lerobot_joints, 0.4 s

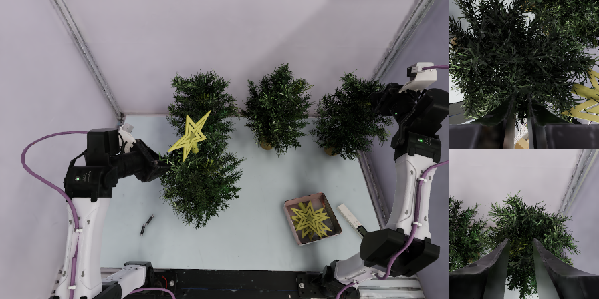R joints -21 94 105 -17 -23 -2, 480 -424 431, 99 4 -10, 4 -100 -1, 34. L joints 0 72 94 -68 31 -47, 267 200 363, 61 -52 -60, 28 -57 78, 12. Camera -82 33 980, 55 2 -84, 2 -100 -1
{"right_j1.pos": -21.3, "right_j2.pos": 93.9, "right_j3.pos": 104.8, "right_j4.pos": -17.1, "right_j5.pos": -23.1, "right_j6.pos": -2.5, "right_grip.pos": 38, "left_j1.pos": 0.1, "left_j2.pos": 71.6, "left_j3.pos": 93.8, "left_j4.pos": -67.5, "left_j5.pos": 31.3, "left_j6.pos": -47.4, "left_grip.pos": 14}

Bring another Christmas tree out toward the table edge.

{"right_j1.pos": -23.2, "right_j2.pos": 97.4, "right_j3.pos": 107.7, "right_j4.pos": -14.9, "right_j5.pos": -25.0, "right_j6.pos": -2.3, "right_grip.pos": 39, "left_j1.pos": 0.1, "left_j2.pos": 71.6, "left_j3.pos": 93.8, "left_j4.pos": -67.5, "left_j5.pos": 31.4, "left_j6.pos": -47.4, "left_grip.pos": 0}
